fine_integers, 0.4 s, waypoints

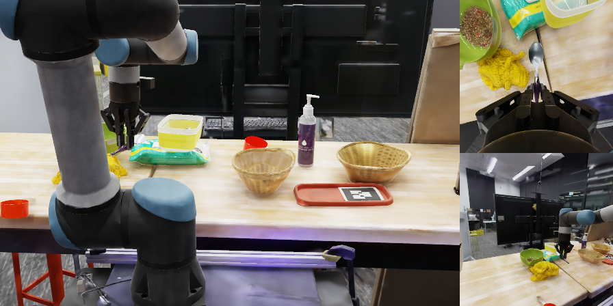R 375 85 130, -5 5 -100, -44 -90 -2, 15. Camera -909 17 563, 93 -14 -35, -15 -99 0
37476,8462,12970,-30243,7057,897,1492

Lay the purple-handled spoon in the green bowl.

55092,18786,15888,-27690,10870,4600,7
